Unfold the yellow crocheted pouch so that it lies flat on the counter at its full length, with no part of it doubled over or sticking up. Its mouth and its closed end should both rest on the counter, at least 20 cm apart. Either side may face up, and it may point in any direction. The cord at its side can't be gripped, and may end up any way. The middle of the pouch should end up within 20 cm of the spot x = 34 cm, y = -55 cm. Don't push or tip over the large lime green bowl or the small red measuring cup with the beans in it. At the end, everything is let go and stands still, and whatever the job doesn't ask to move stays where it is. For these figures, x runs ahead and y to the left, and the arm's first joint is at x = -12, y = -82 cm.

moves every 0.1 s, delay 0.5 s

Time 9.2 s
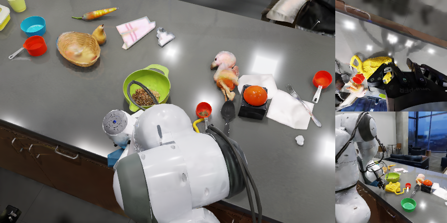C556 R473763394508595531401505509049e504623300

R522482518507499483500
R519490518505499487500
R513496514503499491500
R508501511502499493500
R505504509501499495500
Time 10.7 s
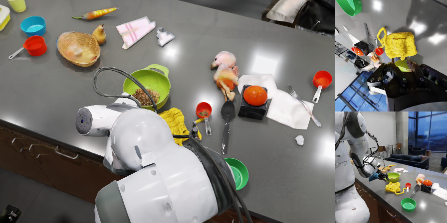C556 R486744406545576547412547508049e500621293

R498503497
R499503498
R500502498
R500502498
hold
hold
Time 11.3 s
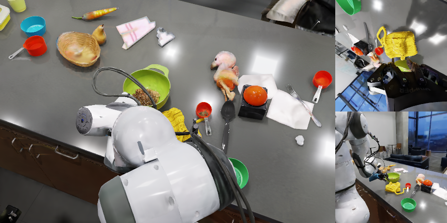C556 R486745406544576547412547507049e500621295

hold
R494504507499497500500
R487508515497494500500
R489518523495491501500
R494526529494489501500
R501531529494491501500
R507533528495494501500
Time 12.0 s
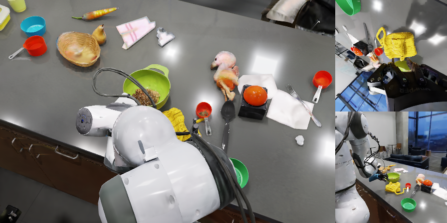C556 R486746406544577547412547506049e501622297

R508530524496496502500
R506525521497498502500
R504518516
R502512513
R501506510500500501460
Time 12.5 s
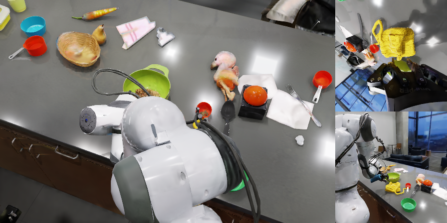C556 R485753413540578548412548496049e505625305

R500503507501500501460
R500501506501501500460
R500500505501501500463
R500500505501501500473
R499500504500500501481
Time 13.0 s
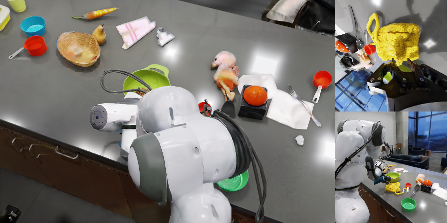C556 R487760417538580546412547492046e510628314

R498502502500500501484
R498502502500500501484
R499502502500500501485
R499502501
R499502501
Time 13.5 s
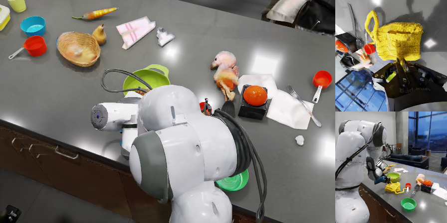C556 R488760418539579547412547493016e510629315

R499502500
R499502500
R501493495
R504485490
R509469481
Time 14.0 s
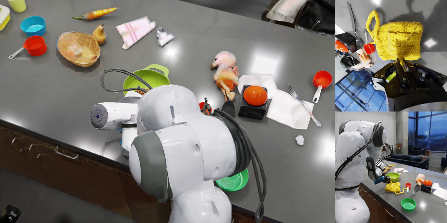C556 R487760418539579547412547494016e510629315

R514454472
R521439463500497497490
R528429457501495495490
R526442463501496493490
R528447464502490491490
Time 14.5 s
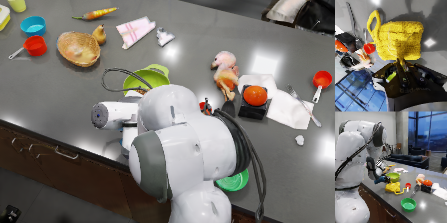C556 R487758418536581547410544494015e508627309

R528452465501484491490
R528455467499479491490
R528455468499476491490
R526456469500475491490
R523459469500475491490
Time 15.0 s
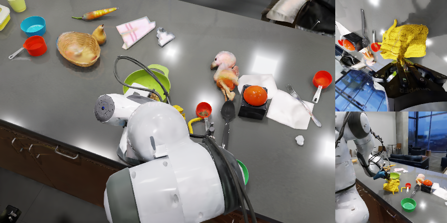C556 R491740410532581549411544486014e501621289

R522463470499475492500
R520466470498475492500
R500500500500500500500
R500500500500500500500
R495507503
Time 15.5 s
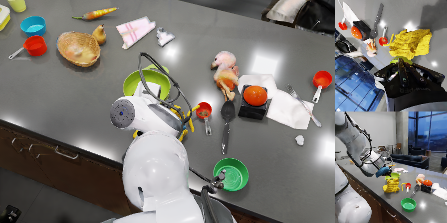C556 R499727404523580555421549463001e499620271

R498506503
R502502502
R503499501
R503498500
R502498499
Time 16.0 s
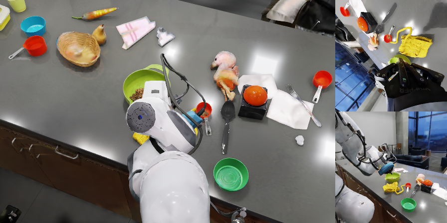C556 R501722402518580558428551452001e503620262

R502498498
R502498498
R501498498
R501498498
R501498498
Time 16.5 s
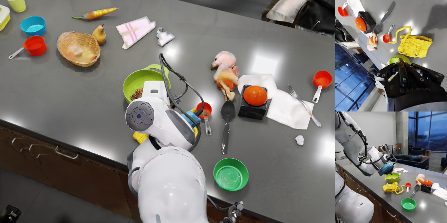C556 R501722403518580557428551453001e503620264

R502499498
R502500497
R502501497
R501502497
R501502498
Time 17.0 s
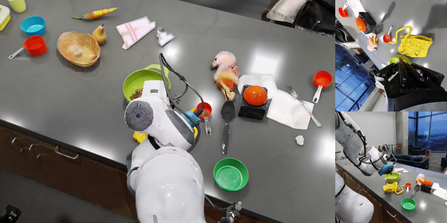C556 R501722403519580558427551454001e502620264

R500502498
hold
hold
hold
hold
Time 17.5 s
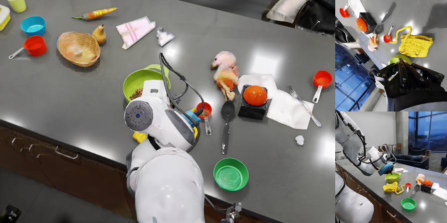C556 R502722402519580557427551454001e502620263

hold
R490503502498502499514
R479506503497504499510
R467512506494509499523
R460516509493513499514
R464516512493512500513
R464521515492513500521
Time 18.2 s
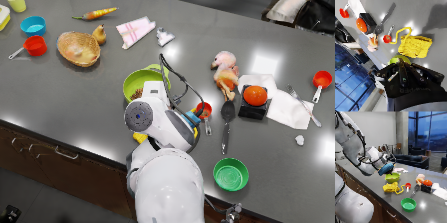C556 R501723401520580556428551453008e501620264

R465527516491515501517
R468526516492514501514
R470529517492513502510
R475528517493512502500
R479526517494511501500
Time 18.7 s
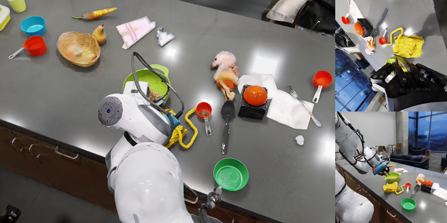C556 R490726400529583548426551457029e499620269

R482523517496509501500
R486518516497507501500
R489516516499505500500
R492514515500504500500
R493513514500504500500
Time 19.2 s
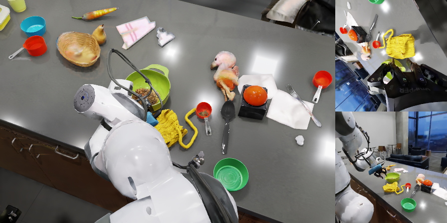C556 R481735401536587534421548462047e499620282

R494512513500504500500
R494512514501504500500
R494512514501503500500
R495511513
R495508511
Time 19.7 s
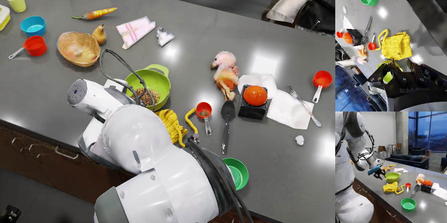C556 R477740402538588528419546464047e500621293

R496505510
R497503510
R497503510
R497503509
R497504508
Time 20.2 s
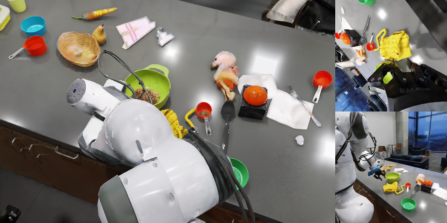C556 R476743403538589527418546465047e500622296

R497504505
R498502503
hold
hold
R501498499
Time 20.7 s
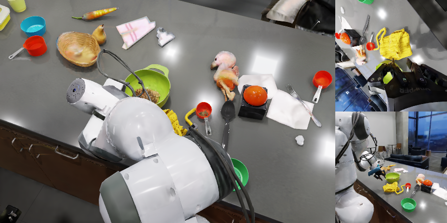C556 R476743405538588528418546467047e500622298

R502499499
R502499499
R502499499
R502499499
R502499499
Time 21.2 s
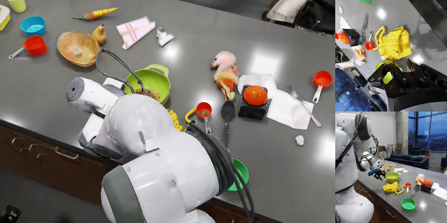C556 R475744406538588528418546467047e501623300

R502499499
R502499499
R501499499
R501499498
R501499498
R501499498
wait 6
R498509502498497496495
R497517503496494491495
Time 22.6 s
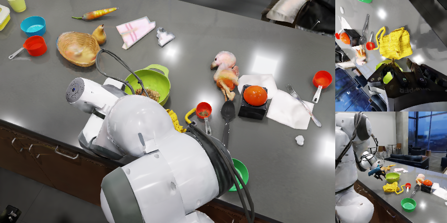C556 R476744406539588528418547467047e500623300

R498524505494490486493
R498530508492489484500
R500533513492490485500
R503533516493492488500
R503527516494495492500
R504523515496498495500
R504519514498499498500
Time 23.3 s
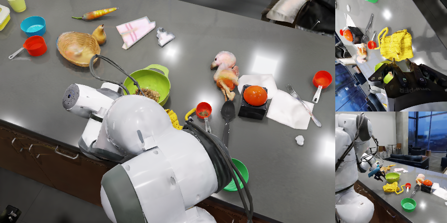C556 R477748405548583529429556457039e500625305

R503516513
R502513511
R500512510
R499512510
R499513510
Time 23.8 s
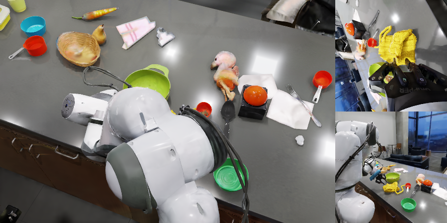C556 R480756407554580528437560450039e500628313

R499513510
R498513510
R498513510
R496511509500501502462
R495510508500501502462
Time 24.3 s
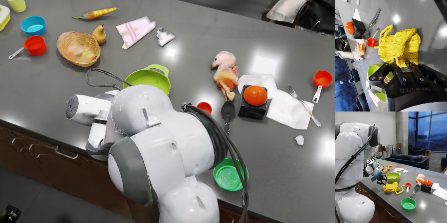C556 R483759408555579527439560449039e501630316

R494508508500501502464
R494507508501501502474
R494507508501501502482
R495507507500500502485
R495508506500500502485
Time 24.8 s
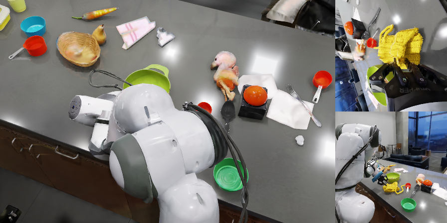C556 R484760409555579527439560449022e501630318

R496508505500500501485
R496508503
R497508502
R497508501
R497508501
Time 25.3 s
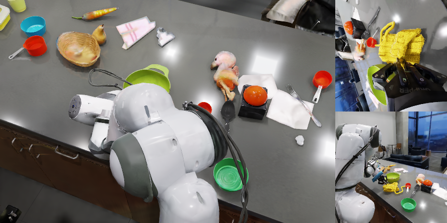C556 R483760410555579527438560450015e501631318

R497508501
R497508501
R497508501
R497508501
R497508501
R497508501
R497508501
R497508501
R499500499
R502491496500500502490
R507477489502501505490
R512463483504502507490
R520448473508503509490
R526438465510503509490
R531434459511503509490
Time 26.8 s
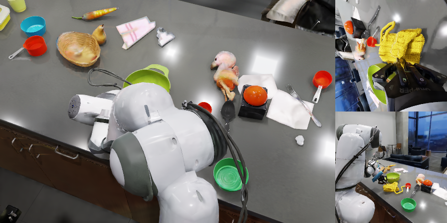C556 R483760411555579528438561450015e501629315

R534433455512504508490
R536436456511503507490
R537440457511503506490
R535446461507494504490
R532451464503485502490
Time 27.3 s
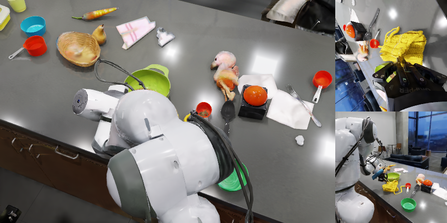C556 R486747408546582533429557459015e501624301

R529457467501478501490
R527462470500474501490
R525467473499472501490
R523470475499471501490
R521473478499471501490
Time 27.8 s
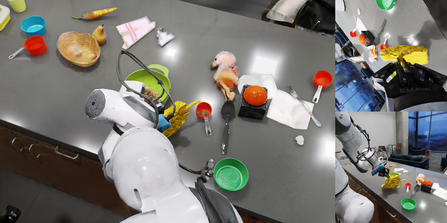C556 R496727398539582542424554464015e501620270

R520474481499470501490
R522475484499470501490
R524476486500471502490
R518482488500477502490
R511488489500484502490
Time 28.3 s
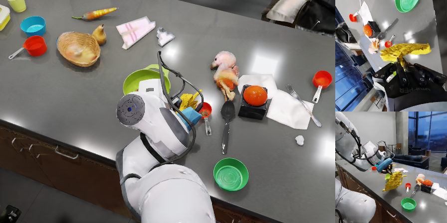C556 R507714392523583550439553441015e510624250

R504492490500489501490
R501494491499491501490
R502495492499492501490
R501495493499493501490
R500494493500495501490
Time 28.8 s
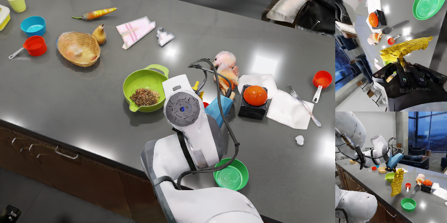C556 R517706390506584554459552425014e524629241

R498494494500496500490
R497494494500497500490
R497495494e508507492
R497495494e507507492
R497495495
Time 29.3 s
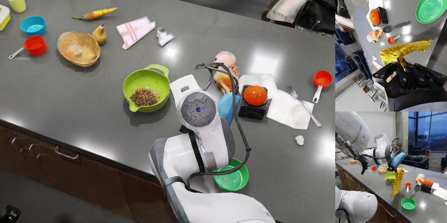C556 R519706390503584554464551422014e527631239

R499496496
R500498498
hold
R500502500
R499503500
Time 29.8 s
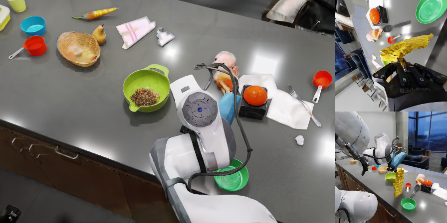C556 R518705389502584554466551421014e529632238

R499503500
R500502500
hold
hold
hold
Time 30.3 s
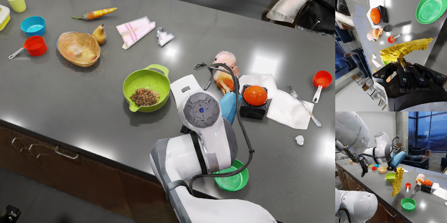C556 R518704388501584554466551421014e530633236

hold
hold
hold
hold
hold
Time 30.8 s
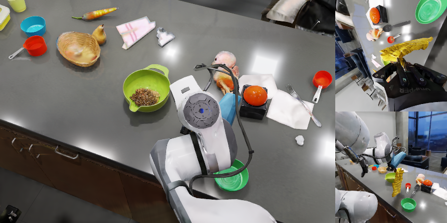C556 R518705388501584554466551421014e530633237

hold
R490498502
R481496503
R467499503
R457503502
R452509501
R450514500
R458514499
R461520499
R462524498
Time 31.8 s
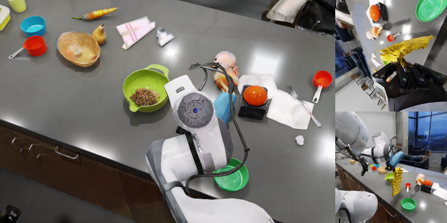C556 R512704388501584554467552421014e529632238

R465526498
R467533498
R469538498
R474538499
R476541500
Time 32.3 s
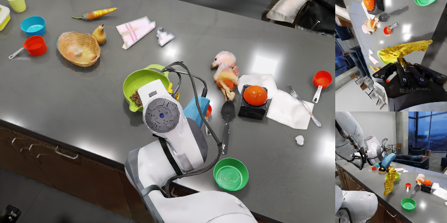C556 R495710388501584555467552421014e525628243

R476542500501503499490
R478540501
R476541501e465488539
R475542502e464490543
R475539503
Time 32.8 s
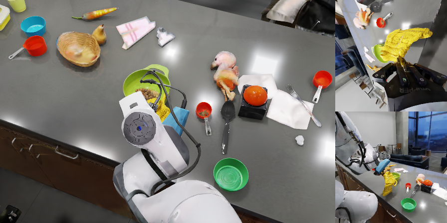C556 R484721387500584554467551421014e519624250

R473539505
R470539508
R470536509
R465534510499502502490
R460530511499502503490
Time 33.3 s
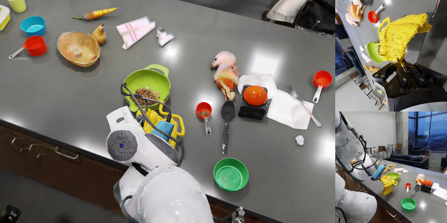C556 R475735386501583555467553422014e507621262

R460526511500502503490
R459524516500502502490
R458523519
R465519519
R465519521
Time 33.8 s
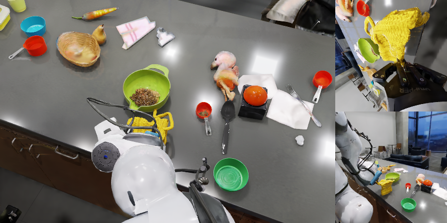C556 R462749386502583555467553421014e498620278

R465520522
R464518520
R463517518
R468514514
R473510511
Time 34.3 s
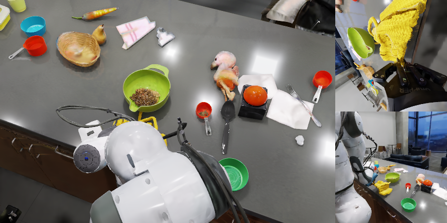C556 R451755390502583555467553422014e499622293

R480507508
R486504506
R490501504502502501521
R493500503502502501521
R494495500502501500520
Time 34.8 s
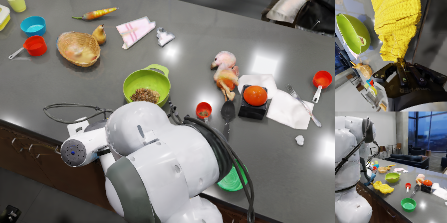C556 R440760395501584554467551421014e501625307

R495490498501501500512
R498480493500502499500
R501471489498502499500
R508459485497501498510
R512464486498500497510
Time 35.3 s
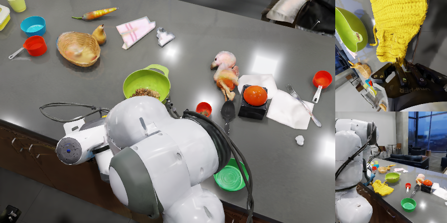C556 R438761396501584554466551421031e501626310

R519462484498500496507
R520470485499501496500
R524467485497501496519
R522470486498500496519
R526460484496500496519
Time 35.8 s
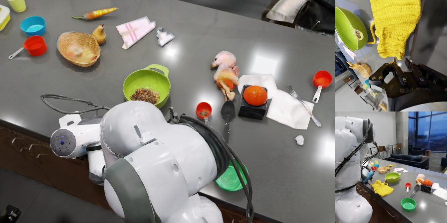C556 R436752394501588548464545419045e499624300

R530455483495501495526
R534451482494501495517
R532456483495501495525
R529463484495501496518
R520479486497500497509
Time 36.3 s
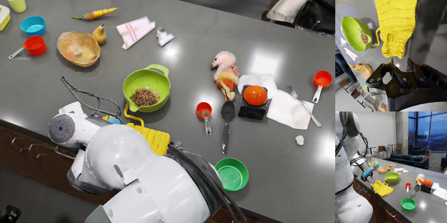C556 R440742391502590543464541416062e496621284

R513491489497500498500
R508499490
R506503491
R505503491
R505503492
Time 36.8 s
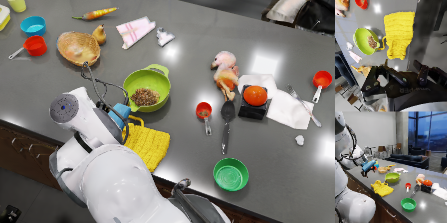C556 R450726388506592539464538415089e498620269

R504502493
R503500496
R502499497
hold
hold
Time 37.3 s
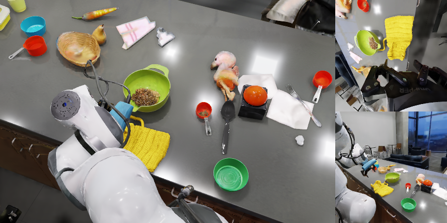C556 R451726387507593537464537414089e499620266

hold
hold
hold
hold
hold
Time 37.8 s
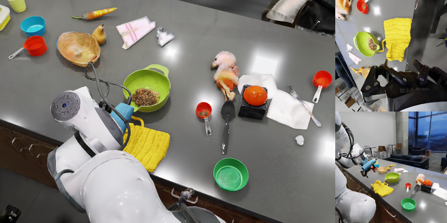C556 R452726385507593536465536414089e499620265

hold
hold
hold
hold
hold
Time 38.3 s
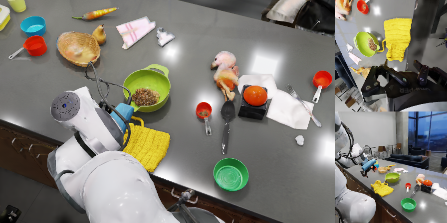C556 R452726385507593536464536414089e499620265

hold
hold
hold
hold
hold
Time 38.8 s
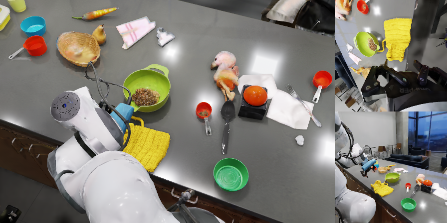C556 R452726385507593536464536414089e499620265

done
